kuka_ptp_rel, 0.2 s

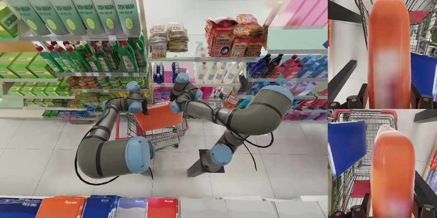R joints -43 -93 -119 -51 100 -233, 394 -10 -159, -5 19 -98, -98 -19 2, 62. L joints -81 -75 -134 -62 81 268, 351 188 -174, 2 -13 -99, 98 19 -1, 62. Camera -178 13 740, 51 4 -86, 2 -100 -3

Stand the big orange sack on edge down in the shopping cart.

R: PTP_REL {A1 -0.19, A2 -0.99, A3 -0.53, A4 1.52, A5 0.03, A6 -0.18}
R: GRIP(44.1)
L: PTP_REL {A1 0.03, A2 -1.22, A3 -0.83, A4 2.07, A5 0.05, A6 0.03}
L: GRIP(43.9)
